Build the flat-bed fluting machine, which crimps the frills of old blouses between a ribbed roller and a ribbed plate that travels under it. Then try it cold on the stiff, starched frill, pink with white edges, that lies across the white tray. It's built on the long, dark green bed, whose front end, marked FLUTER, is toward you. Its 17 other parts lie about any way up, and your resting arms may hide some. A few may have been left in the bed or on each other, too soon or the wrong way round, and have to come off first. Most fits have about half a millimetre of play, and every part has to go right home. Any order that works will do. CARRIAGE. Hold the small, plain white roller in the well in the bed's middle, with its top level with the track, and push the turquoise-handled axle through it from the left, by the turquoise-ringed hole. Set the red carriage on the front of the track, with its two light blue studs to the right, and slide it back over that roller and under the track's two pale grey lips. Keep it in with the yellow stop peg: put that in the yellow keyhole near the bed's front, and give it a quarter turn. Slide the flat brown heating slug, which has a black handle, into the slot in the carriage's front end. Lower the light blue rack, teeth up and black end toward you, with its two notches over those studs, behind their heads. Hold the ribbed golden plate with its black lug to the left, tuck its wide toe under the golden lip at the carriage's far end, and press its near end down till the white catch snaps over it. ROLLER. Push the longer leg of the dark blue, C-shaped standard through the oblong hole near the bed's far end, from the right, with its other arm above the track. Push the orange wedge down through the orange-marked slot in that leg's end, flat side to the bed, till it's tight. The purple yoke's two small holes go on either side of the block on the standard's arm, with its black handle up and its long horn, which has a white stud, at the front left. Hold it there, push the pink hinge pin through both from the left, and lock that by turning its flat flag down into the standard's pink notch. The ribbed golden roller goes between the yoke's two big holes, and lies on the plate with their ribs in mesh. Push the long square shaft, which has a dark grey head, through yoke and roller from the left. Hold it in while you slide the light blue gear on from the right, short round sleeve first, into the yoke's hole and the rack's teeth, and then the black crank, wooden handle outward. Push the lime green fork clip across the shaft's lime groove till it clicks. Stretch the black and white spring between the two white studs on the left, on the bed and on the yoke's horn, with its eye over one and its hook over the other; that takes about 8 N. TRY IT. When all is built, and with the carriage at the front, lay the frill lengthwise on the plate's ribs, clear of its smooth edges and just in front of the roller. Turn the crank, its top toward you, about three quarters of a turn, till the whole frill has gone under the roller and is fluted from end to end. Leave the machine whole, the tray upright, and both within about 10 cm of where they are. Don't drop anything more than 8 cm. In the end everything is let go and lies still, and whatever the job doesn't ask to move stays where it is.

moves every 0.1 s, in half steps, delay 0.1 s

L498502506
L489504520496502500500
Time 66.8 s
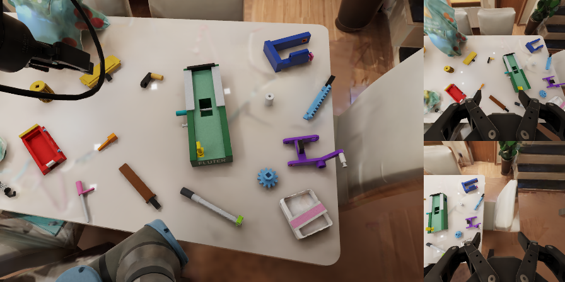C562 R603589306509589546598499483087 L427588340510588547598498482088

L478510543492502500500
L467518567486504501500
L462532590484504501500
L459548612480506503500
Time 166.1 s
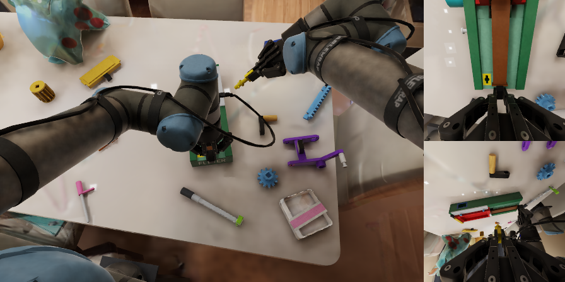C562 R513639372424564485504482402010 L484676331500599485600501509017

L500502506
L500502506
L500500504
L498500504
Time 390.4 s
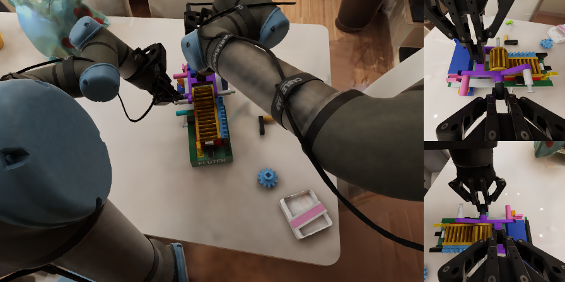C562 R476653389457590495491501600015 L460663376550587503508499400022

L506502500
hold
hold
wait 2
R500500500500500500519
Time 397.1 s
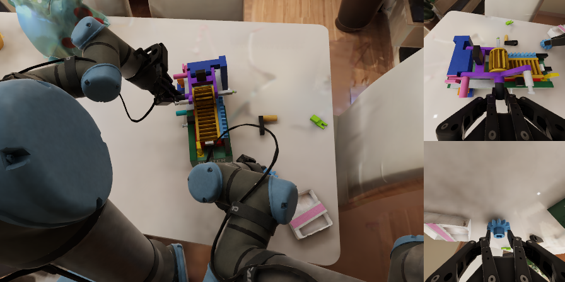C562 R525681316549581532445500583036 L461664376550587503508499400022

R500500500500500500473
R500500500500500500474
R500500500500500500474
R500500500500500500474
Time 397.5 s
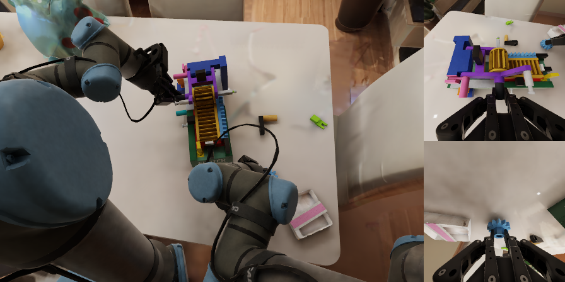C562 R525681316548581532445500583026 L461664376550587503508499400022

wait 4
R500488500
R500476500
R500464500
R498464500
R498464500
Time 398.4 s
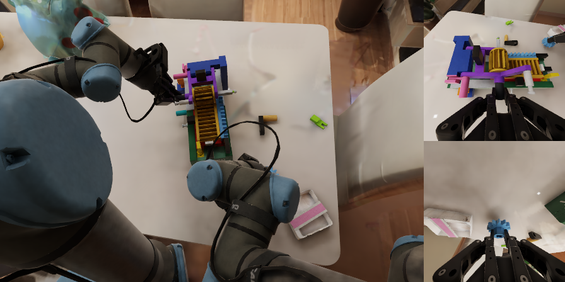C562 R525677316549581532445500583026 L461664376550587503508499400022

R498468502
R500480502
R500492502
R500498500
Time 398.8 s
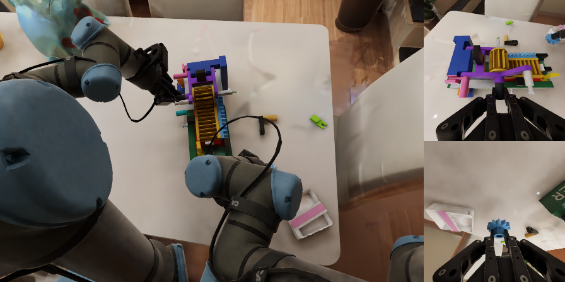C562 R525673316549581532445500583026 L461664376550587503508499400022

hold
R500500500496502502490
R498506502490508508490
R498510508479516517490
R493514516473522525490
R487512525466526535490
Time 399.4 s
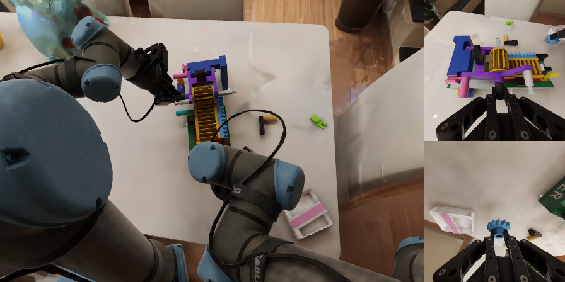C562 R524673317545587523450503586026 L461664376550587503508499400022

R478506539464530544490
R475492557464530554490
R474476579467530563490
R478460599475526567490
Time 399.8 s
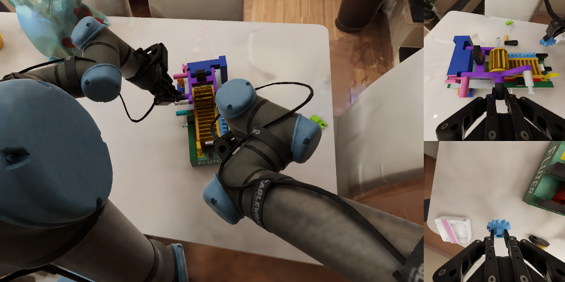C562 R521673325519598496464511593026 L461664376550587503508499400022

R487444618483524569490
R502430628493520568490
R518422629499518566490
R531420619505514558490
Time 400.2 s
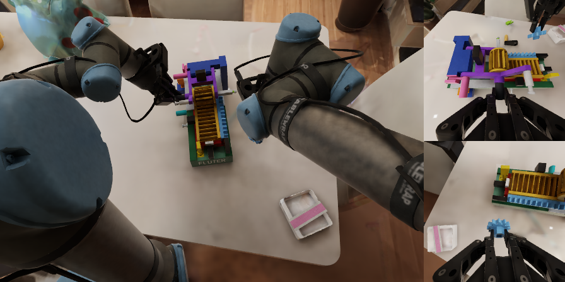C562 R519663346476596487474506596026 L461664376550587503508499400022

R537424604508510548490
R536438582508508534490
R526462551507506522490
R511484523504502510490
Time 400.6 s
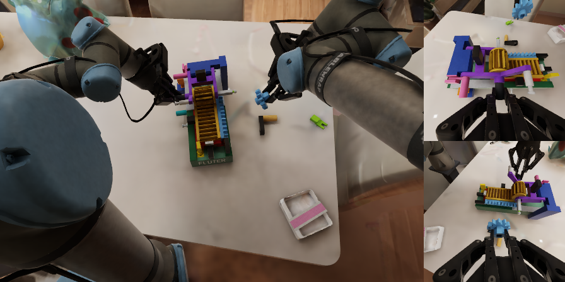C562 R525650364449586494480495598026 L461664376550587503508499400022

R502498504
hold
hold
hold
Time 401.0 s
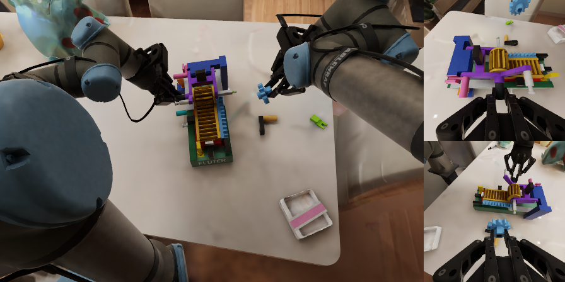C562 R526648365446584495480493598026 L461664376550587503508499400022

hold
R490512510498502506490
R468534535491508522490
R447558564484512541490
R440572577482516553490
R453568570482514551490
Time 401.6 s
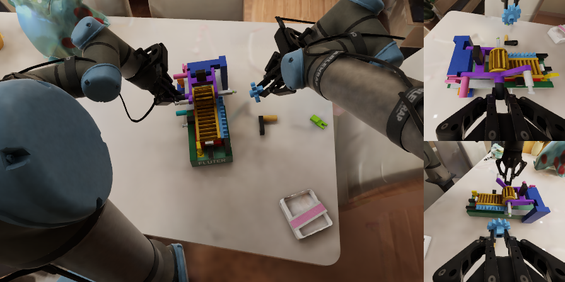C562 R520655372433574493486497599026 L461664376550587503508499400022

R472550547486510537490
R489524524493504518490
R498506506
hold
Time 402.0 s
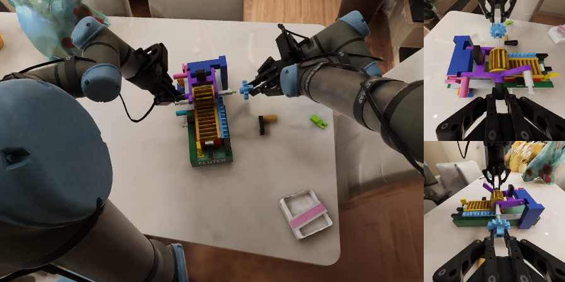C562 R515663380419558492491502600026 L461664376550587503508499400022

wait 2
R492500500
R488502499498500500490
R488502499
R490502500
